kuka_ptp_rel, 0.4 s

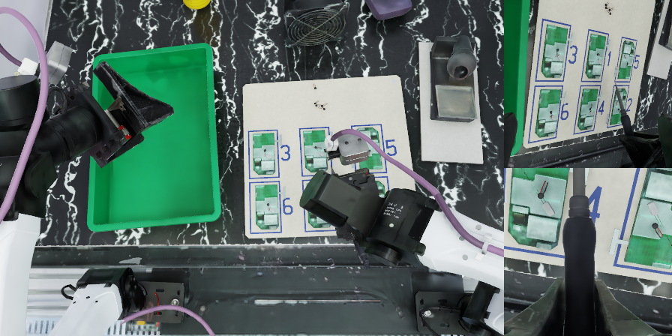R joints 62 79 51 -43 21 44, 159 -85 89, 47 10 -88, 24 -97 2, 17. L joints 4 56 60 -47 28 -36, 258 228 257, 68 -41 -61, 19 -71 68, 87. Camera 3 11 850, 29 9 -95, 4 -100 -8

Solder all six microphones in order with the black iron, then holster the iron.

R: PTP_REL {A1 -8.24, A2 -3.64, A3 -3.64, A4 2.73, A5 1.58, A6 -2.83}
R: GRIP(1.4)
L: GRIP(87.5)
